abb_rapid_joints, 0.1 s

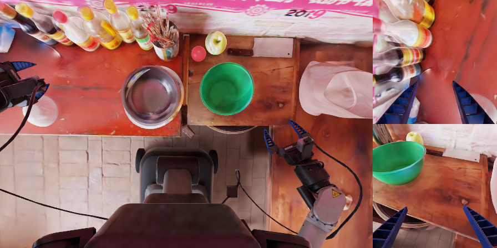R joints 36 -27 -33 -107 81 -55 16, 248 -411 97, 77 31 -56, 36 -93 -1, 102. L joints 43 115 20 -101 -58 -24 -8, 415 438 198, 49 -16 -86, -86 -27 -44, 62. Camera 306 -4 827, -6 -5 -100, 1 -100 5
T_ROB_R: MoveAbsJ [35.8,-27.3,-32.7,-107.2,81.3,-55.2,16.0], vmax, fine, tool0;
T_ROB_R: g_MoveTo 102.2;
T_ROB_L: MoveAbsJ [43.1,115.4,19.8,-101.3,-58.2,-24.4,-8.3], vmax, fine, tool0;
T_ROB_L: g_MoveTo 62.3;

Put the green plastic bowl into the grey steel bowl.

T_ROB_L: MoveAbsJ [45.4,108.9,17.0,-94.4,-41.0,-18.5,-3.7], vmax, fine, tool0;
T_ROB_L: g_MoveTo 63.7;
